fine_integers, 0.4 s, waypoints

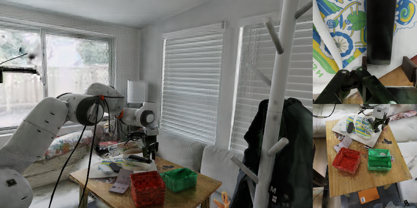R 704 180 20, 2 -6 -100, 94 33 0, 58. Camera -9 -703 519, 63 76 -14, 77 -63 4
70377,18033,1979,17920,25197,-544,5814

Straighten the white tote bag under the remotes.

69851,17834,4783,17905,25176,-708,5756
